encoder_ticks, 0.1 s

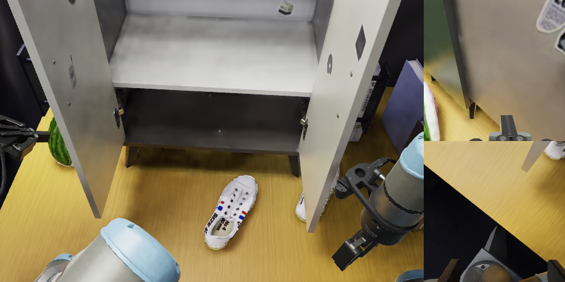R joints -30 -36 -126 -103 93 24, 182 -288 286, 3 11 -99, 60 -80 -7, 87. L joints -30 -57 -119 -118 40 119, 383 348 360, 53 -63 -57, -76 -66 2, 0. Camera -198 -33 1039, 65 3 -76, 4 -100 0
1712,1642,613,876,3103,2319,87,1711,1398,694,706,2505,3408,0

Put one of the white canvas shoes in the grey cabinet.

1867,1610,555,956,3077,2472,88,1671,1333,714,645,2515,3537,0
